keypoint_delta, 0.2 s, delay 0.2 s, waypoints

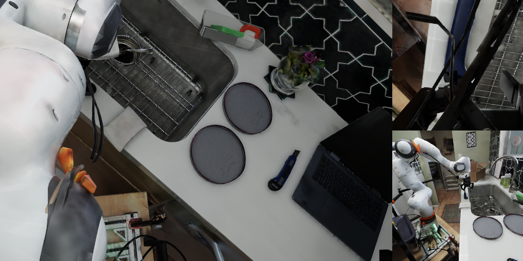R 27 789 445, 2 100 -2, 43 1 90, 56. Camera 856, 36 87 34, 92 -38 0

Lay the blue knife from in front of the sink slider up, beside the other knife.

R457500511490500511497499497
